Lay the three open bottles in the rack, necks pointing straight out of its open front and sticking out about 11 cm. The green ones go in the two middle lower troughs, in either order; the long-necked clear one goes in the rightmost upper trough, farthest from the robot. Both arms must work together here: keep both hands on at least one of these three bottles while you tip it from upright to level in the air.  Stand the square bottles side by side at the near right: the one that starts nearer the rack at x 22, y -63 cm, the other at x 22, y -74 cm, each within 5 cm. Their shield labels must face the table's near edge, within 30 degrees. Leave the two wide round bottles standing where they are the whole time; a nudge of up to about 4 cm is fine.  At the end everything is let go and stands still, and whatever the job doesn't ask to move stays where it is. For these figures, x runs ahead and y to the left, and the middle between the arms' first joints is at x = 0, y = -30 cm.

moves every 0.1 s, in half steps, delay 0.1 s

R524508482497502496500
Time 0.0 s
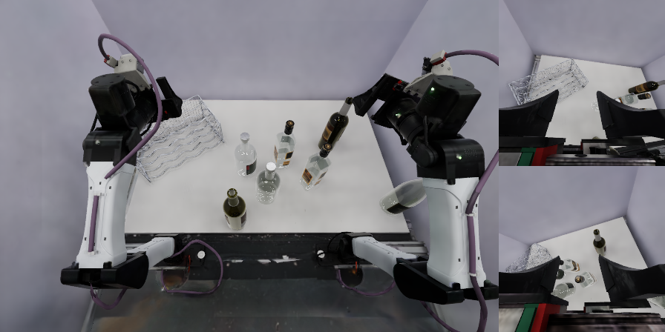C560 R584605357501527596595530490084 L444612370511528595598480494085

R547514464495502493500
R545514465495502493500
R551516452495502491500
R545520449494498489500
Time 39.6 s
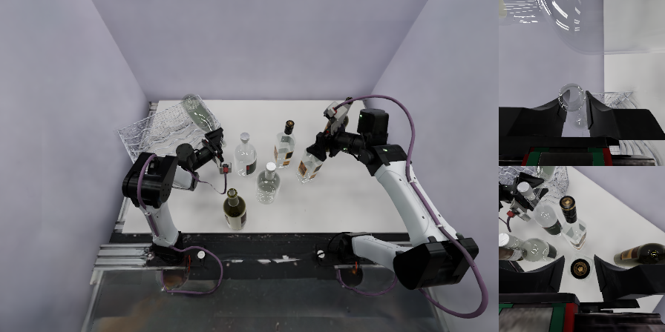C560 R559654359439548563572499570064 L479675389577498563496600507035

R499508508 L503504491
R499508508 L503504491
R501510506 L501504492
R501508506 L499502494
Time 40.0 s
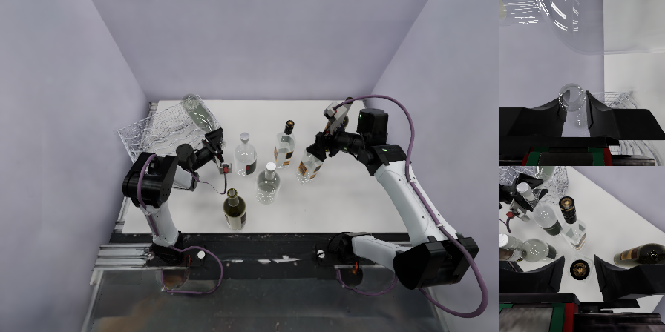C560 R559654360439548563572499570064 L479675389577499563496600507035

R501506504 L497500496
hold
hold
L498496500
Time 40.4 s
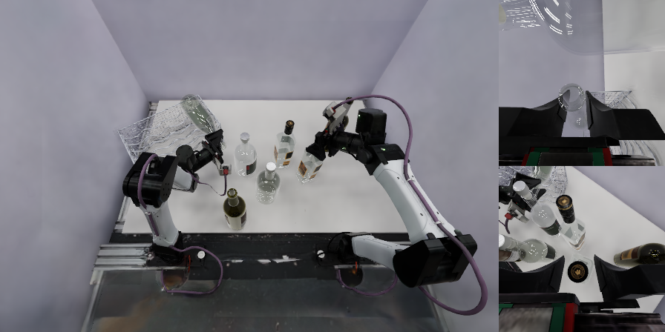C560 R559655361440548563572499569064 L479676388577499564494599509035

L498496500
L498496500
L498496500
L498496500
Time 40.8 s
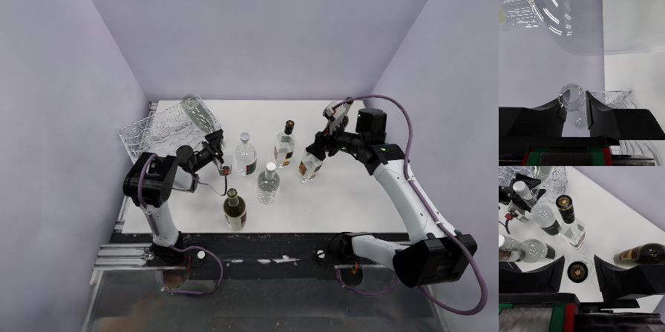C560 R559655361440548563572499569064 L479676388577499564494599509035

L498496500
L498496502
R500500498500498500460 L498524498485500496533
R500500498500498500460 L495552495471500496533
R500500498500498500460 L493570491461500496531
R500500498500498500473 L496612486439502495500
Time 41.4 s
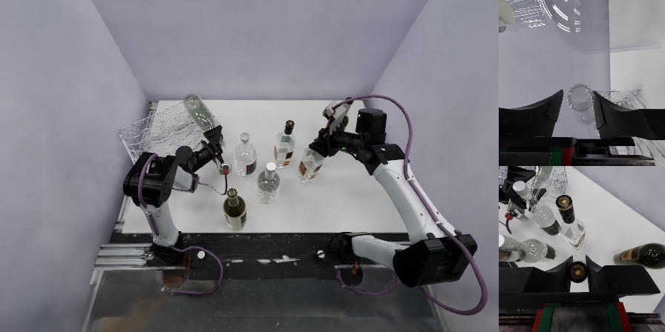C560 R559655361440548563572499569027 L478672388576494565494598517068

R500500498500498500474 L475616467436504494500
R500500498500498500474 L452610453438504491500
L443606446440506491500
L441574444445504484500
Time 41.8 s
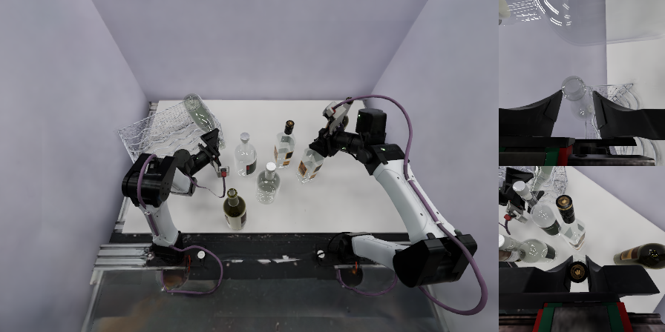C560 R559655361440548563572499569027 L471677385573498568493599511068

L448552439448504480500
L458550440446504478500
R495470505510496502490 L474550451439498471500
R490440514521494505490 L492558465430492464500
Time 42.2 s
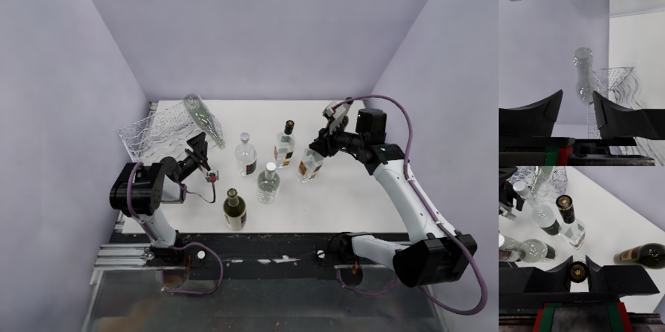C560 R559655361439548563572499570027 L462670379570493571495599515068

R490432516525494504490 L502574473423492463500
R496402515527500506490 L501590480417488462500
R502374516527504506490 L503604483413486461500
R506352515529508506490 L504616485411484459500
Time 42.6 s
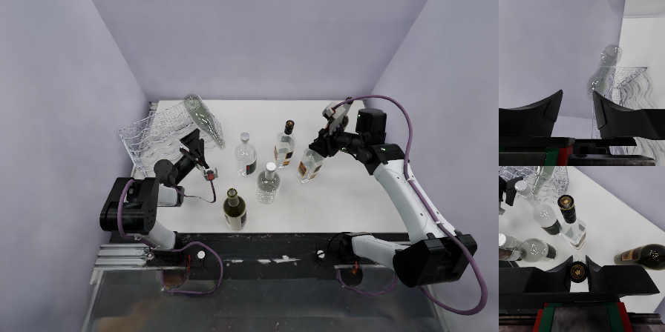C560 R559654360439548562571499570027 L461662376565487575504599513068

R526354514531524505490 L501614484408480456500
R548374511529540506490 L498614484405476452500
R567404502525552506490 L495614483405474448500
R580410496524560508490 L495616483403474448500
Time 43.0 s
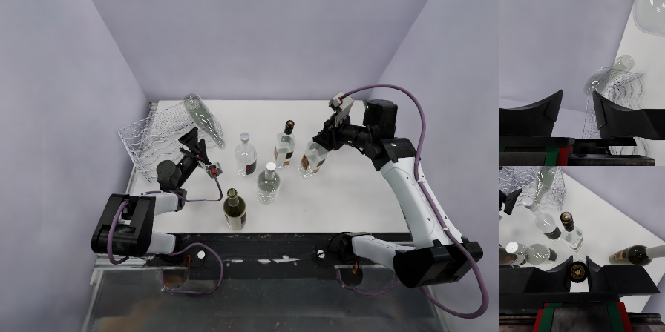C560 R562645360445547569578498563027 L461656374553485583523597503068

R586410495528566508490 L495630483399474449500
R588416496528568508490 L497638482397474449500
R588426496526568508490 L499634480401474451500
R592430496524570508490 L501626478403474450500
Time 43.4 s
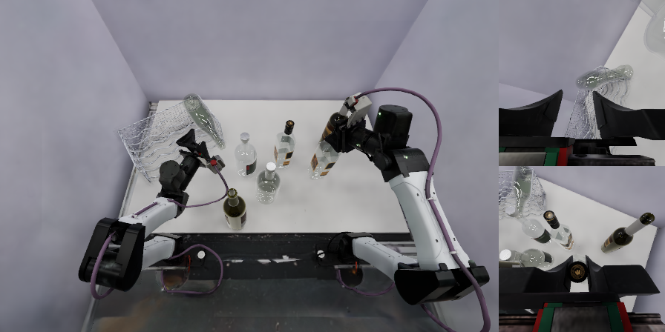C560 R572641357465546582591497541027 L460657372541492591543589489068

R594432495526570508490 L500622474405472452500
R596430493528572508490 L501618467407472452500
R598430493530572508490 L502616461408472454500
R600428491530572508490 L501618455410472455500
